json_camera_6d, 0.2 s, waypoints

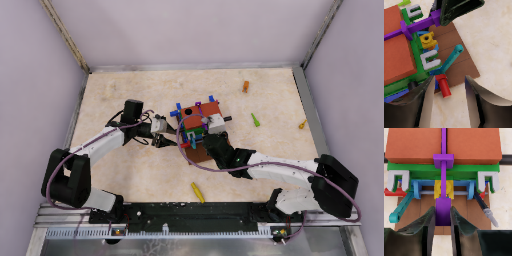R 72 42 918, -21 -52 83, 96 -25 9, 18. L -61 40 903, 97 16 18, -8 92 -38, 39. Camera 945, -3 -49 -87
{"right": {"position": [0.072, 0.042, 0.918], "rotation": [-0.159, -0.819, -0.551, 0.964, -0.249, 0.091], "gripper": 0.018}, "left": {"position": [-0.061, 0.040, 0.903], "rotation": [0.227, -0.355, -0.907, -0.085, 0.920, -0.382], "gripper": 0.039}}

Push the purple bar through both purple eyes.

{"right": {"position": [0.070, 0.036, 0.920], "rotation": [-0.150, -0.814, -0.561, 0.966, -0.242, 0.093], "gripper": 0.000}, "left": {"position": [-0.061, 0.040, 0.903], "rotation": [0.227, -0.355, -0.907, -0.085, 0.920, -0.382], "gripper": 0.040}}
